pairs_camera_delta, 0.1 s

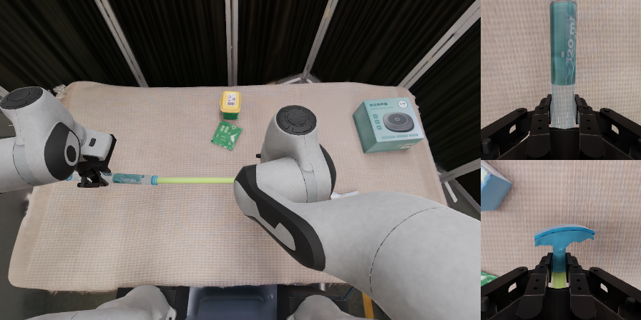R 83 55 743, -4 38 92, 1 92 -38, 16. L -393 49 745, -1 49 87, -5 87 -49, 25. Camera 853, 1 -36 -93

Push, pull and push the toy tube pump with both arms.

R: position x=+27 y=+8 z=-2 rotation rx=+1.0 ry=+0.8 rz=-0.7 grip=-15 | L: position x=-33 y=+6 z=-9 rotation rx=+1.1 ry=-0.8 rz=-0.2 grip=-25
